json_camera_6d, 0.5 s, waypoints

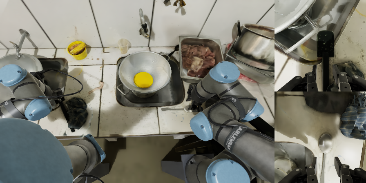R 273 66 721, -1 43 90, 9 90 -43, 43. L -433 53 736, -9 33 94, 84 -49 25, 39. Camera 901, 1 -44 -90
{"right": {"position": [0.273, 0.066, 0.721], "rotation": [0.996, -0.077, 0.052, 0.092, 0.899, -0.427], "gripper": 0.043}, "left": {"position": [-0.433, 0.053, 0.736], "rotation": [-0.542, -0.808, 0.232, 0.836, -0.489, 0.250], "gripper": 0.039}}

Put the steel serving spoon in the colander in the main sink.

{"right": {"position": [0.249, 0.073, 0.738], "rotation": [1.000, 0.009, 0.011, -0.003, 0.900, -0.436], "gripper": 0.042}, "left": {"position": [-0.434, 0.052, 0.735], "rotation": [-0.540, -0.808, 0.236, 0.838, -0.487, 0.246], "gripper": 0.038}}
